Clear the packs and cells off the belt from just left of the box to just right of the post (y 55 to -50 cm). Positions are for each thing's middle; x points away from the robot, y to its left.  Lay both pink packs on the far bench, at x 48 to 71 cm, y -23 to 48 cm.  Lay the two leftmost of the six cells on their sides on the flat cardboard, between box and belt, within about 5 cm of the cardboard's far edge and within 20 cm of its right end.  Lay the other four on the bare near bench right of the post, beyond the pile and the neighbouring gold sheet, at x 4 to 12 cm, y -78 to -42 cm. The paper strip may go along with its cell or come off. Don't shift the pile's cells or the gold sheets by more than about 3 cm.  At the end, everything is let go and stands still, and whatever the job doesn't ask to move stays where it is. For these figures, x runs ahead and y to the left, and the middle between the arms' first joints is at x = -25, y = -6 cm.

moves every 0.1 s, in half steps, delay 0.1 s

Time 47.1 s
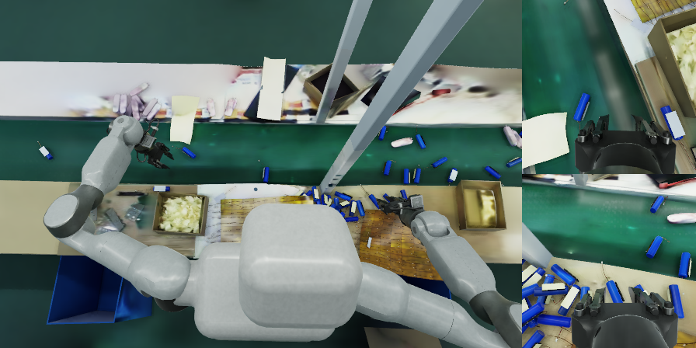C572 R616815326486586549597504522042e638695216 L407818363526596494465504407041e374717285

R420500501496496502500 L538498556509522519500
R420502499 L536498554509522519500
R422500503 L533504548509520517500
R420500499 L531512546509518515500
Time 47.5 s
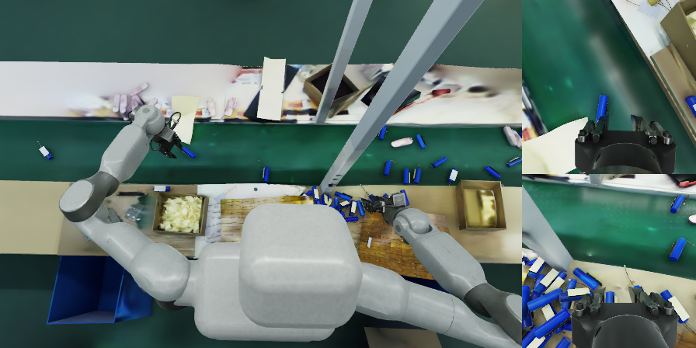C572 R602816326485587547597504523042e640696221 L415818375511599497449503414041e380719295

R420500501500496500500 L525514542507516514500
R420500501 L518514529505510510500
R418500501500494500500 L509516517502506506500
R418498501502492500500 L500514506
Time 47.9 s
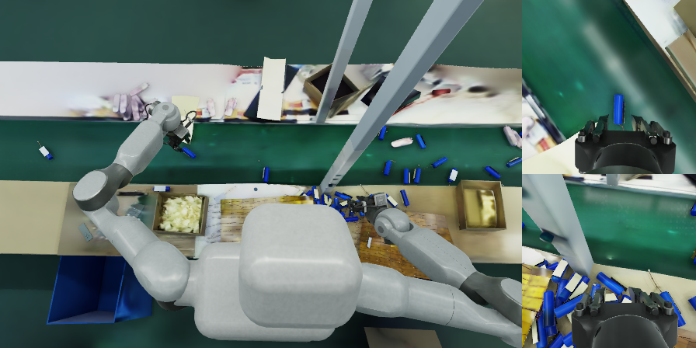C572 R587816326485587547597504524042e642696230 L419821382502600501441502420041e386721301

R418498501504490500500 L500510502
R420500497506490500500 L498504500
R420502495506490498500
R418504497506492498500
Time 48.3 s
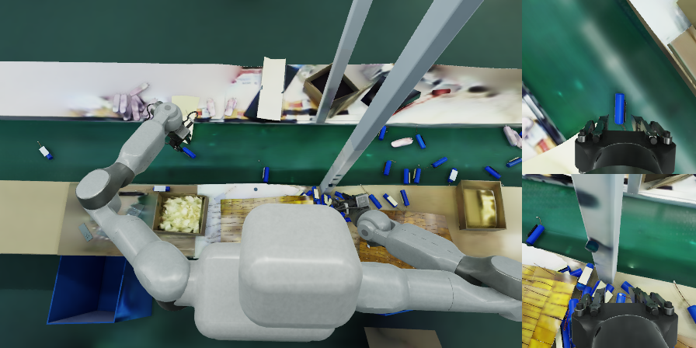C572 R573815327484585551596501528042e643697244 L419823383502600501440502420041e387721302

R416504500506494500500 Le496486502
R416506500504496502500 Le496484502
R416508502504498502500 L496498500
R416506508504500504500
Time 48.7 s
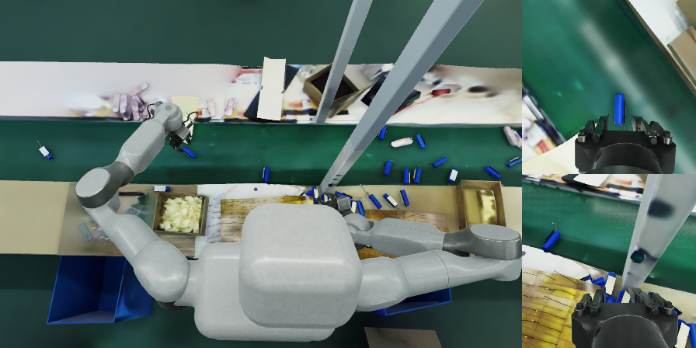C572 R559815329485582555596498528042e641701265 L419823382501600501440502420041e387720303

R414508508504500504500
R419508513504502504500
R419510513502506506500
R419508519504508506500
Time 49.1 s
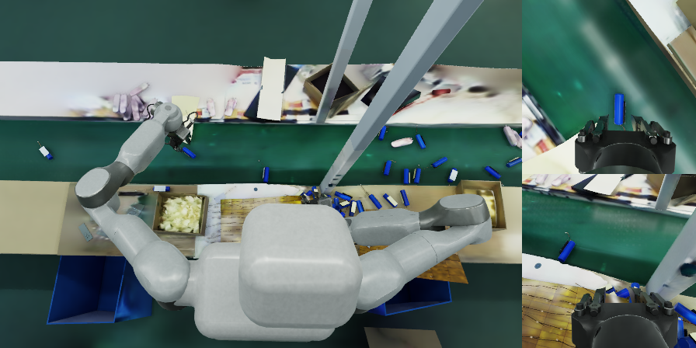C572 R544816331486580559597499524042e632709286 L419823382502600501440502420041e387720303

R419508519504508506500
R419510519505510508500
R421510521505512508500
R421512521503512508500 Le498488504
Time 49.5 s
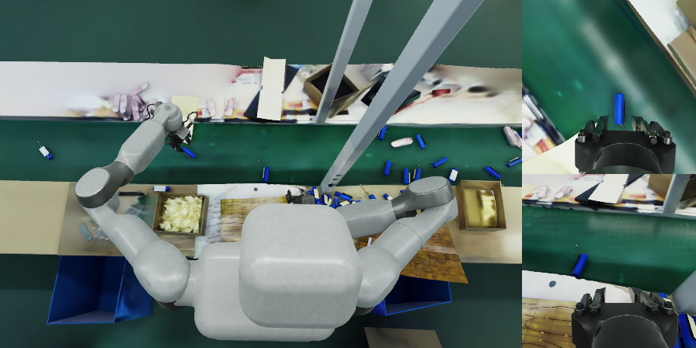C572 R530817336488577563599503516042e619719300 L419823382502600501440502420041e387720303

R421510523503514508500 Le498486504
R451506515502508504500
R455508511502504504500
R461510517502508504500
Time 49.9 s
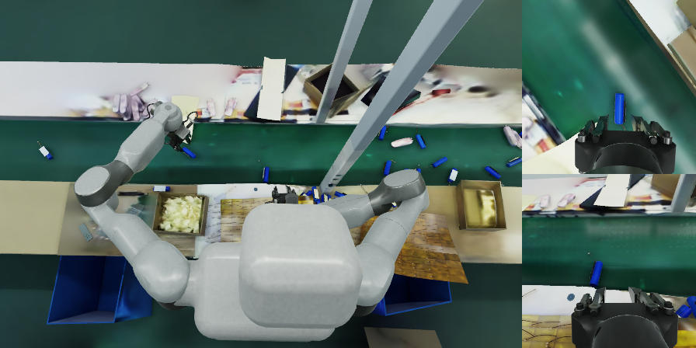C572 R518819340490575565599506508042e607729308 L419823382502600501440502420041e387718304

R455510519502508504500
R473506512502506502500
R481508509
R483510511502504502500
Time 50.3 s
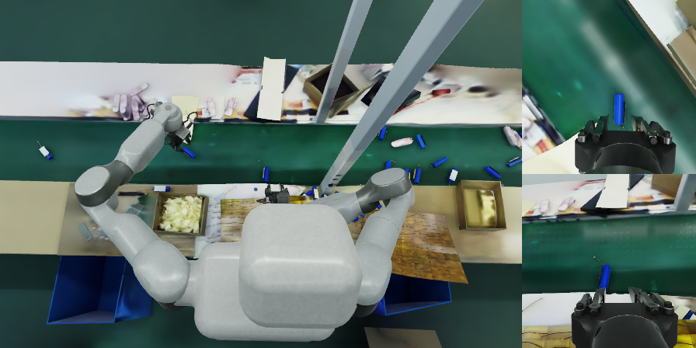C572 R512821342492574567600508503042e600733311 L419823382502600501440502420041e387718304

R483510513
R487510511
R491508511500504500500
R493506509
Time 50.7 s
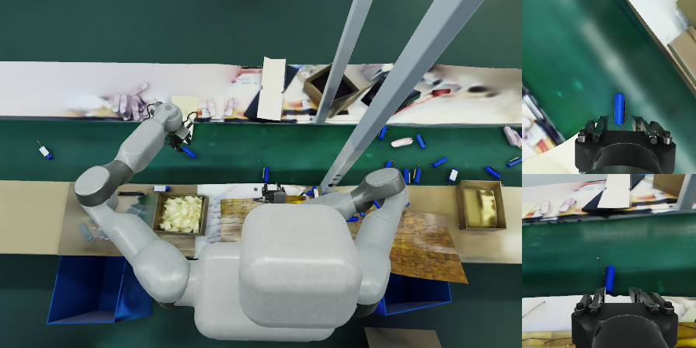C572 R509822344492573568600509501042e596735311 L419823382502600501440502420041e387718304

R490506507
R492506507502502500500
R492506507
R494504506 Le498488504
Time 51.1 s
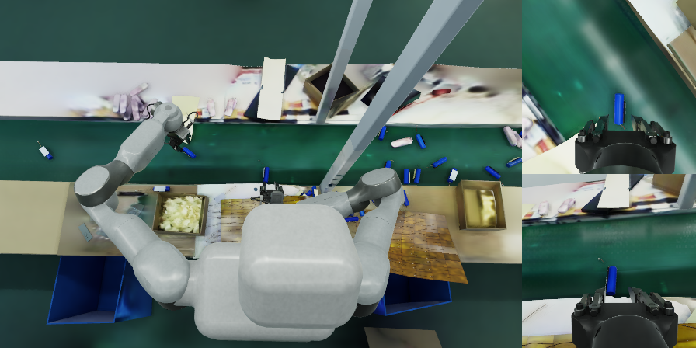C572 R507823345493573568600509500042e594737312 L419823382502600501440502420041e387718304

R498502506 Le498488504
Re504508494
Re504508494
R504502502
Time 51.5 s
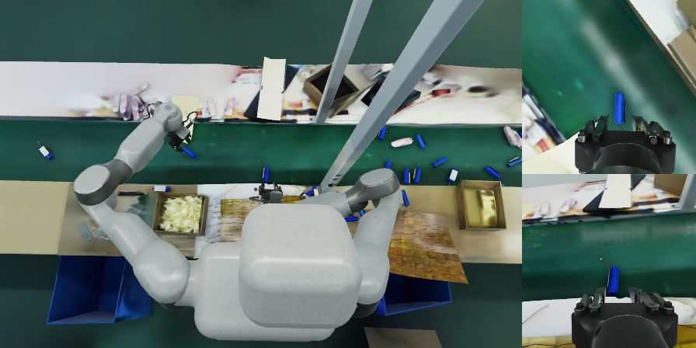C572 R506824345493573568600509500042e593738312 L419823382502600502440502420041e387717304

R504502504
hold
hold
hold
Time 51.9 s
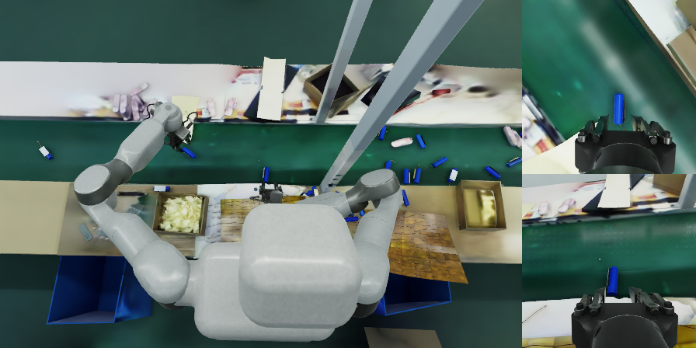C572 R507824346494573568600509500042e594738311 L419823382501600501440502420041e387717304

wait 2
R496506526500508504500 L504520502502498502500
R491510553502514506500 L504542502504496506500
R488522559504514504500 L502556494
R485532549502512504500 L498556494
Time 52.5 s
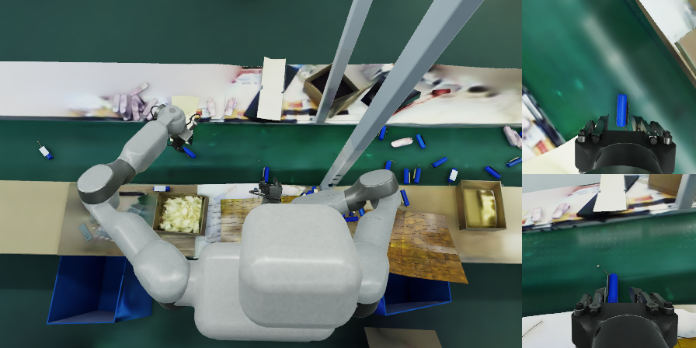C572 R507826353496572570599511494042e592740311 L420828383500600504441503419041e388719305

R488546527500506502500 L494544498
R491550513 L496536498
R494542500e491532481 L496526498
R496528496e497528480 L496520496
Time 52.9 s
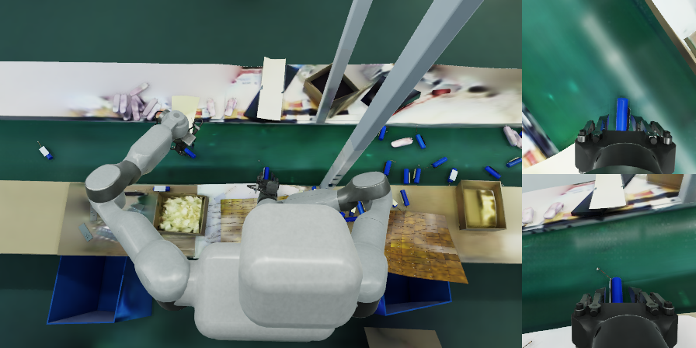C572 R505834359498571571599512490042e588744311 L420836383499600504442503419041e391722306

R498514496498502502468 L496510498498500502467
R500506498500502500468 L498506498498500502467
R498500500500500500477 L498502498500502500478
R498502498500500500488 L496502498500500500487
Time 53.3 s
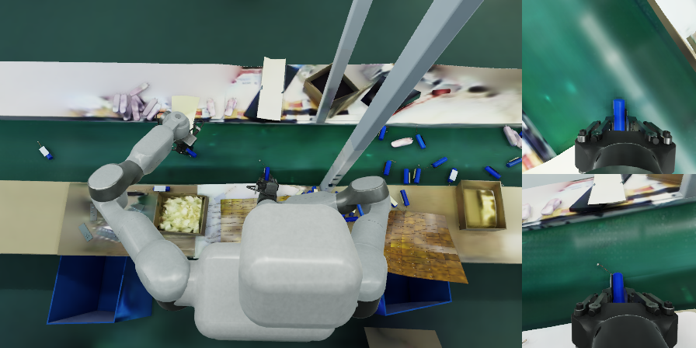C572 R505836359498571570599512490022e588747308 L420838383499600503441502419022e392723307

R498500498500500500488 L496502498500500500487
R498500496500500500488 L498502498500500500487
R498484496 L498484498
R498466498 L498466498
R498432502 L500434504
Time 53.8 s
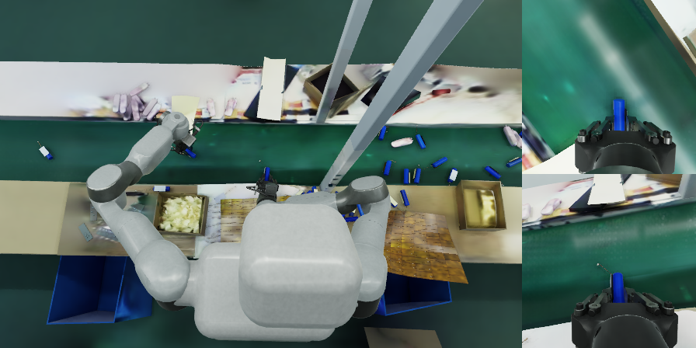C572 R504835358499571570599512490022e588746309 L420836382498600503441501419022e391722306

R500410506 L504412506e475478484
R497436508 L507440508e485490487
R498474506 L508480505
R504498502
